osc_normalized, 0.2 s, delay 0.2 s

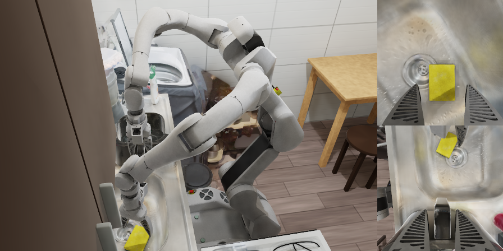R 440 33 109, 0 0 -100, 100 -10 0, 65. L 495 295 -61, 0 0 -100, -86 52 0, 108. Base. Head 0 41. Camera 440 1064 1102, -16 -76 -63, -98 20 0

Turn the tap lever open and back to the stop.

[0.030, -0.040, 0.209, 0.149, -0.051, -0.139, -0.11, 0.000, 0.000, 0.000, 0.000, 0.000, 0.000, -0.84, 0.000, 0.000, 0.000, 0.000, 0.000]
